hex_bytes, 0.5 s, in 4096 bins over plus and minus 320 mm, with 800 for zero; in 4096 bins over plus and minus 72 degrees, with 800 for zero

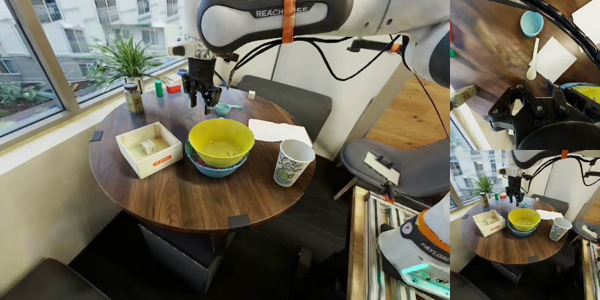R -51 319 559, -2 100 8, 81 6 -58, 56. Camera 413, 7 66 74, 100 -10 0

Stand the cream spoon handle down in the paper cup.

8097E58487E87FE8445BE
